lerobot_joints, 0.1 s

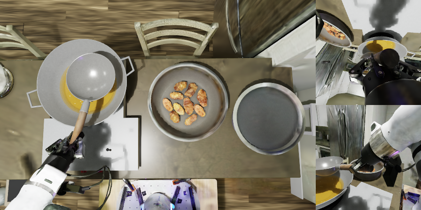R joints -15 -50 55 -142 6 140 36, 414 290 309, 68 -17 -71, 6 98 -18, 31. Camera 454 -13 1011, 10 1 -99, -1 -100 -1
{"j1.pos": -14.8, "j2.pos": -49.6, "j3.pos": 54.7, "j4.pos": -141.7, "j5.pos": 5.7, "j6.pos": 139.5, "j7.pos": 36.0, "grip.pos": 35}

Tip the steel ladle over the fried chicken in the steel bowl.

{"j1.pos": -11.6, "j2.pos": -42.2, "j3.pos": 52.2, "j4.pos": -142.5, "j5.pos": 9.4, "j6.pos": 144.3, "j7.pos": 34.3, "grip.pos": 0}
